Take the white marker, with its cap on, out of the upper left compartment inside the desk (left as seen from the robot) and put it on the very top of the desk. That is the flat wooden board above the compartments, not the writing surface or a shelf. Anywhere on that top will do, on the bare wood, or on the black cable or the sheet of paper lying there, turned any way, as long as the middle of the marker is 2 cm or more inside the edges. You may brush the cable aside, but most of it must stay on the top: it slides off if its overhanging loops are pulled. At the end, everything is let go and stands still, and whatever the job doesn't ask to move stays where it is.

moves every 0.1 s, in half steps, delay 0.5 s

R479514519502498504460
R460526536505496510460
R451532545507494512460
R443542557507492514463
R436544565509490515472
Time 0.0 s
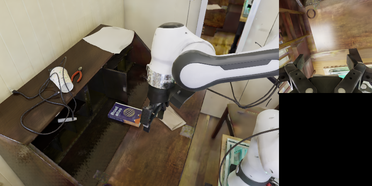C543 R512650368489598481556522580088e634574348

R432546570511490517481
R430548572511490517491
R428548572511488517500
R428548572513488519500
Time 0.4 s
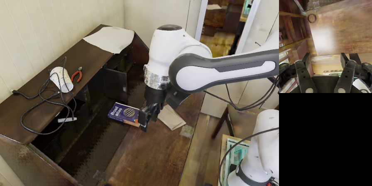C543 R507653370485597482554523581062e632574349

R426546570513488519500
R424544568511488521500
R422544566511488521500
R420542564511488523500
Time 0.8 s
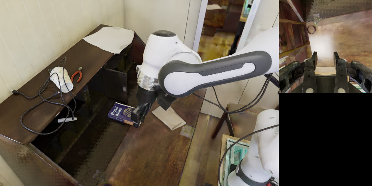C543 R498659379478596486549524584038e625573352

R416542562509488523500
R413540559509488523500
R409540557511486525500
R407540557513486525500
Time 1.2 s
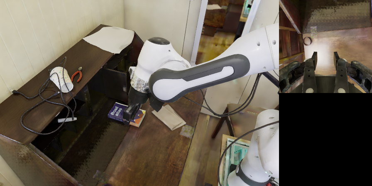C543 R488667388470595491543522588038e616572355

R407540557513486525500
R405540557513486527500
R403540559514486529500
R403540559516486529500
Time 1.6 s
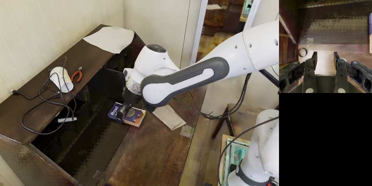C543 R477674398459591494535521591038e605573359

R403542557518484529500
R399542553520484531500
R405538549518486529500
R403538551520486531500
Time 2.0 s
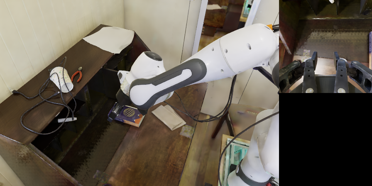C543 R467680404450586496528521594038e595575362

R405534551520484533500
R415526545518486531500
R419524544518488529500
R428518536517490527500
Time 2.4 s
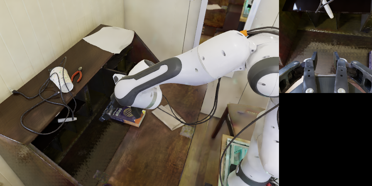C543 R456686410438579498518517597038e583580366

R432514528517490525500
R439508521513490523500
R453502517509492517500
R459498516509494515500
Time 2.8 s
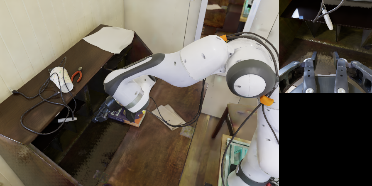C543 R446692414428569498509512599038e573586371

R465496514509494515500
R465496512509494517500
R467498512507494516500
R469500516507494516500
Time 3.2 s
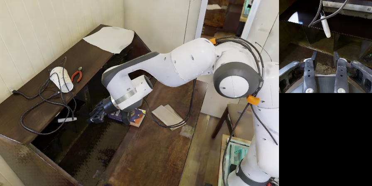C543 R439696417421562499504506600038e567591375

R469500516507496514500
R475498515507496510500
R479494513506498508500
R483492511504500506500
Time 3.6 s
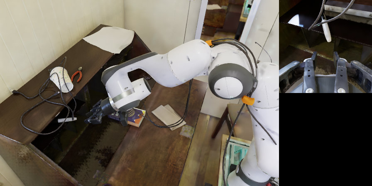C543 R435696417418557498500503600038e565593377

R485490511504500506500
R487490511504500506500
R489492509504500506500
R491494510
